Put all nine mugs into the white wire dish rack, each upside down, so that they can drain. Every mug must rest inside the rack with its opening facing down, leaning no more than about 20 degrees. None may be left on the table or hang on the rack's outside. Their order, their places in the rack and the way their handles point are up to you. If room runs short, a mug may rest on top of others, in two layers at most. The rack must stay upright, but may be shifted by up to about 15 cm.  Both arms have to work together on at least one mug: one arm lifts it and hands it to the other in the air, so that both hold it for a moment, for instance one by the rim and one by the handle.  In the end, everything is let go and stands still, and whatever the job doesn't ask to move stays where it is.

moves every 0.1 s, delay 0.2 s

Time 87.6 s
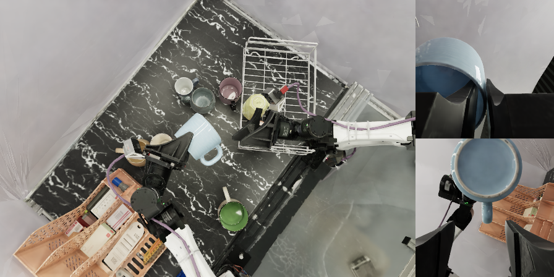C582 R517684276403475507479592533060 L486668277533495594480402502006

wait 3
R498497498501501502500
R495494497502502503500
R486493495502502504500
R478491493502503504500
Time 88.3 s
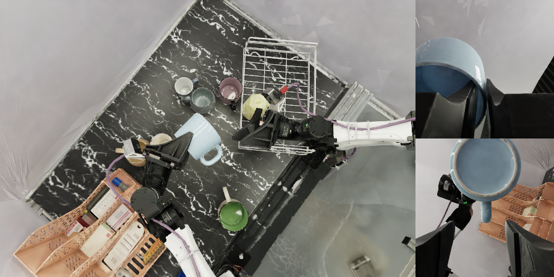C582 R516684276403476507479592534060 L485668277533495594480402502006

R470490491501503504500
R471487491501503505500
R475486493501503506500
R479487496500503505500
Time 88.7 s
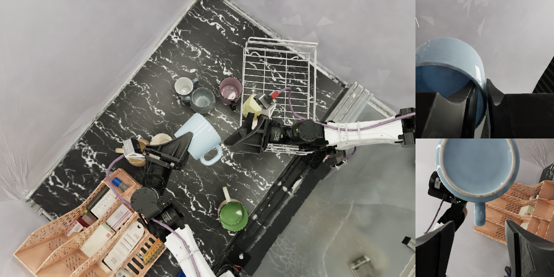C582 R510686272403478506481592536060 L485668277533495594480402502006

R483488497500502505500
R486489497500502505500
R488490497500502504500
R489492497499501504500
